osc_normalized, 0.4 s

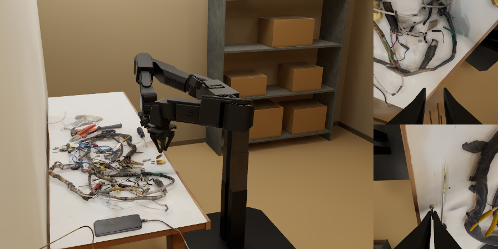R 401 -149 78, 1 1 -100, 100 -1 1, 3. L 443 284 163, 0 -1 -100, -82 -57 1, 25. Base. Camera 792 1707 798, -28 -90 -34, -95 30 0

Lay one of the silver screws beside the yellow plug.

[-0.022, 0.329, 0.010, -0.007, 0.002, 0.038, 1.00, 0.000, 0.000, 0.000, 0.000, 0.000, 0.000, 0.49, 0.000, 0.000, 0.000]
